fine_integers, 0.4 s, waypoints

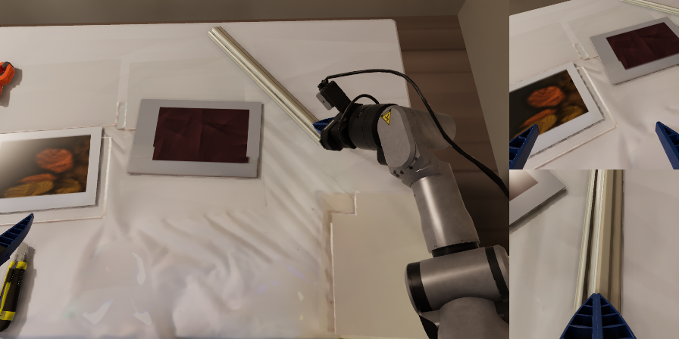R 614 -141 23, 47 47 -75, 71 -70 1, 0. L 347 413 232, 76 -31 -57, -37 -93 1, 102. Camera 150 -19 841, 40 3 -92, 0 -100 -3
61391,-14102,2285,-24996,-10458,-9594,0,34694,41284,23214,25814,-4879,13473,10220

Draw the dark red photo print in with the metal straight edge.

61408,-14127,2285,-25025,-10475,-9477,0,34694,41284,23214,25814,-4879,13473,10220
